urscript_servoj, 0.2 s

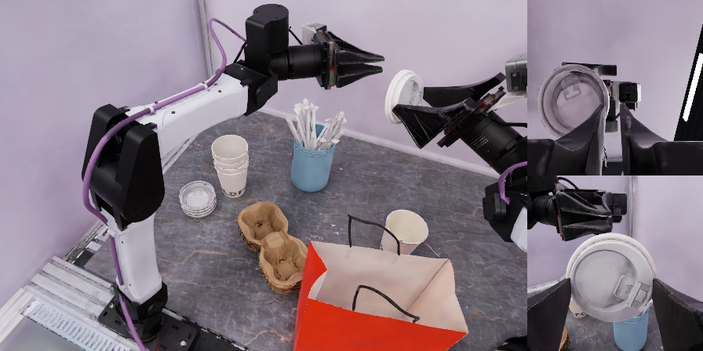R joints 17 97 73 51 -46 22, 415 -39 399, 38 87 31, 92 -38 -5, 77. L joints -14 102 94 13 46 -101, 442 45 431, 50 -86 6, 9 12 99, 14. Camera -119 -2 733, 61 27 -74, 41 -91 0
servoj([0.2903, 1.6957, 1.2686, 0.8826, -0.8028, 0.3896]) # right
rq_move(26) # right
servoj([-0.2457, 1.7866, 1.6345, 0.2245, 0.7962, -1.7580]) # left
rq_move(214) # left

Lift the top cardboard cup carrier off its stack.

servoj([0.2621, 1.5520, 1.2079, 0.5541, -0.8128, 0.2405]) # right
rq_move(35) # right
servoj([-0.2223, 1.6312, 1.5227, -0.0787, 0.7072, -1.5205]) # left
rq_move(211) # left
